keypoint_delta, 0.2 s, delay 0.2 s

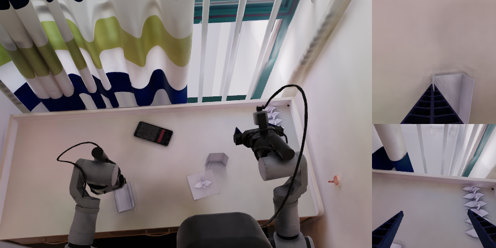R 226 1036 511, -16 59 79, 98 -1 20, 103. L -288 1199 326, -3 99 13, 96 -1 28, 1. Camera 1228, -1 89 45, 100 1 0

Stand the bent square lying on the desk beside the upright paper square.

L503469484484482560492482565
